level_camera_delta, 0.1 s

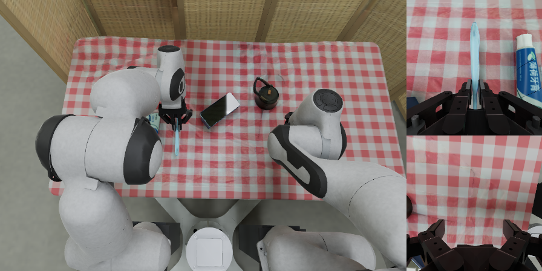R 294 927 276, 0 100 0, 5 0 -100, 85. L -101 1026 360, 1 89 -46, -100 1 0, 10. Camera 1092, 0 95 30, 100 0 0

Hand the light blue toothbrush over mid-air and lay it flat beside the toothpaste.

R500500500 L498521507503502502490
